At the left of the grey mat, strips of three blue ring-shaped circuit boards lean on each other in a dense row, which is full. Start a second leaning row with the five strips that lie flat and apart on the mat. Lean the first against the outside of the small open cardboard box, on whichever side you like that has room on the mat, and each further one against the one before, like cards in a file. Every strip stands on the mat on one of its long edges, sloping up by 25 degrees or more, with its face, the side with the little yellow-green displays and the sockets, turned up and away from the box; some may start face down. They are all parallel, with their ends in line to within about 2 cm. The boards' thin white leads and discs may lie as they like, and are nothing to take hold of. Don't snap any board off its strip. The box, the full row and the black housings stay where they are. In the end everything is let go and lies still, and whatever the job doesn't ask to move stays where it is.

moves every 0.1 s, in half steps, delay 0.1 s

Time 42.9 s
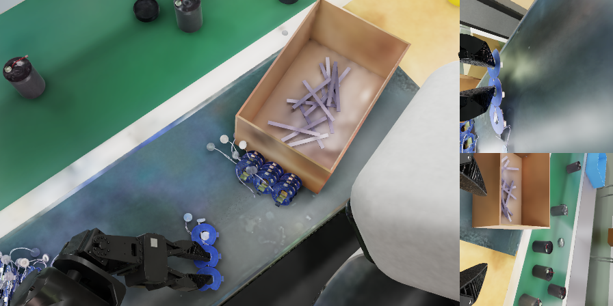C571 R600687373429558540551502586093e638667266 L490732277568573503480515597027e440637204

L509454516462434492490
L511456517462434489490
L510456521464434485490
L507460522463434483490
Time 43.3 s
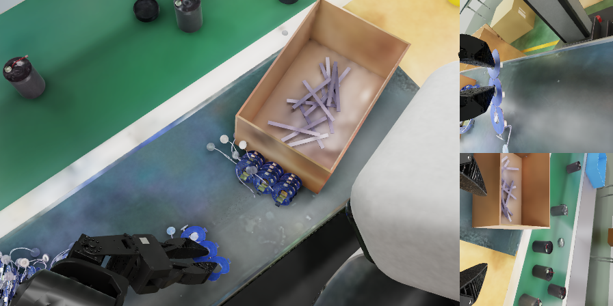C571 R600687373429558540551502586093e638667266 L492724281569570517439544566026e439632200

L506464521462434482490
L506468521461436479495
L504470522462436474500
L500500500500500500500
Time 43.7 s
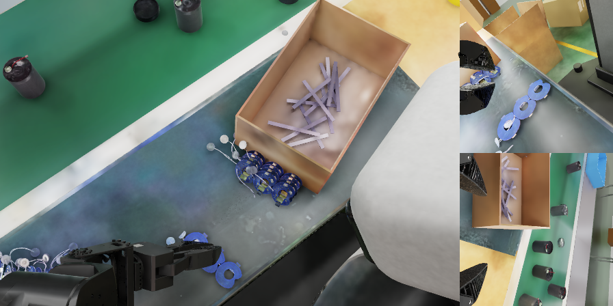C571 R600687373429558540551502586093e638667266 L494717285569565531429568515016e439630198

L500500500500500500500
L515486510492486490500
L503494507498494496500
hold
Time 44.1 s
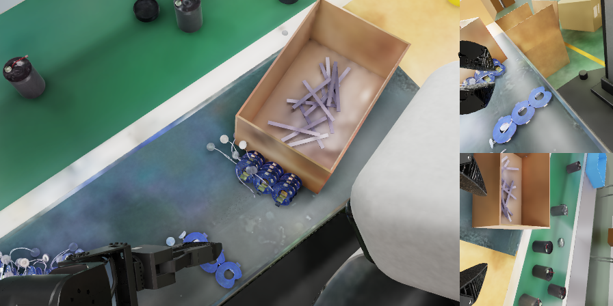C571 R600687373429558540551502586093e638667266 L494718284569566531428568515015e439630198

L502496504
L502496504
L502496504
L502496504
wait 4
L501506498506502506523
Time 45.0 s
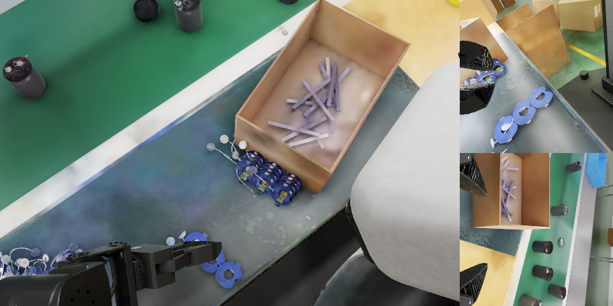C571 R600687373429558540551502586093e638667266 L494717285569565531429568515015e439630197

L501512496512506511523
L503526485524514521518
L504534479535522531507
L512542467541528539500
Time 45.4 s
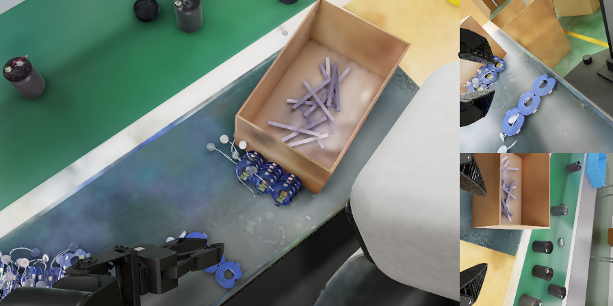C571 R600687373429558540551502586093e638667266 L493722285561569538421551534038e440629193

L513548466546532546500
L519546465540530541500
L515542467532524536500
L511528476521518526500
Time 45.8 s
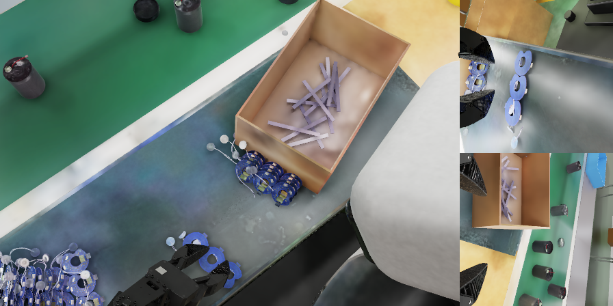C571 R600687373429558540551502586093e638667266 L494730281547573549422509561038e442627186

L509520479511512517500
L503510492504504508500
L500506493
L499502497
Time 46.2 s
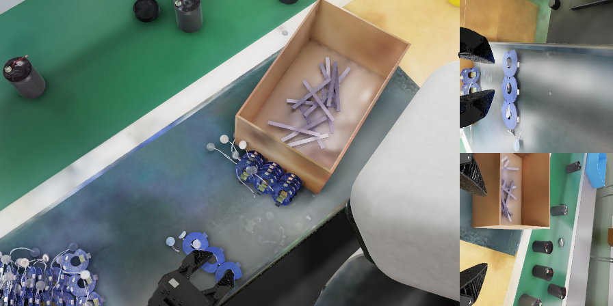C571 R600687373429558540551502586093e638667266 L496732279544574551424500565038e443627185

L499502497
L498502496
L498502496
L498502496
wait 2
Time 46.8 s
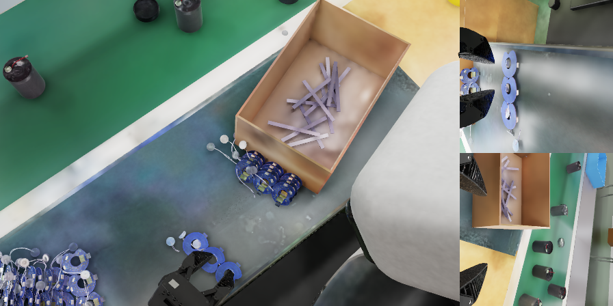C571 R600687373429558540551502586093e638667266 L495733278544574551424500565038e443628185

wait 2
L500510500
L500520500
L503530499
L503534499
L503526499
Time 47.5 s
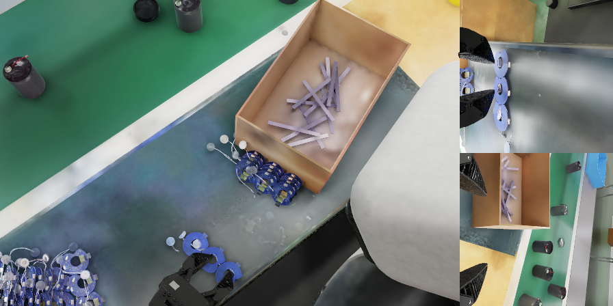C571 R600687373429558540551502586093e638667266 L495738278544574551424500565038e443630186

L502514501
L502506501502502501493
L500504500500502500493
L498502499500500500486
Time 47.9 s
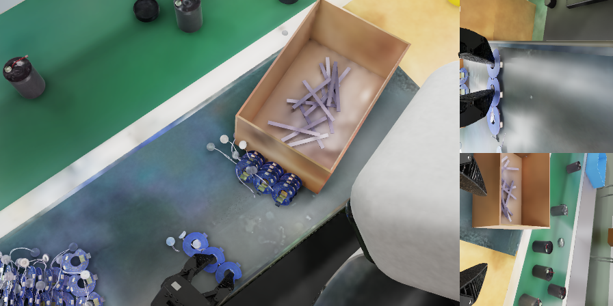C571 R600687373429558540551502586093e638667266 L496739278544574551425500566034e444632186

L497502501500500500486
L498502499500500500486
L498504499500500500486
L498504499499500502493
